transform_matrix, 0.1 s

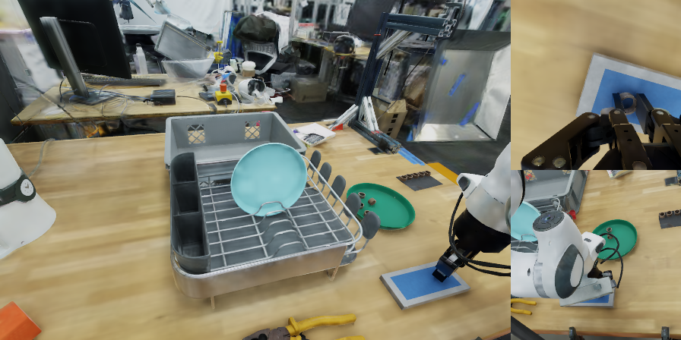R 324 74 31, 1 0 -100, -32 95 0, 19. Camera 125 539 480, 79 -20 -58, -21 -98 5
matrix: -0.947 -0.320 0.014 0.324 -0.320 0.947 0.001 0.074 -0.014 -0.004 -1.000 0.031; gripper: 0.019

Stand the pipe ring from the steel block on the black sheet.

matrix: -0.949 -0.316 0.002 0.315 -0.316 0.949 -0.002 0.114 -0.002 -0.003 -1.000 0.020; gripper: 0.000
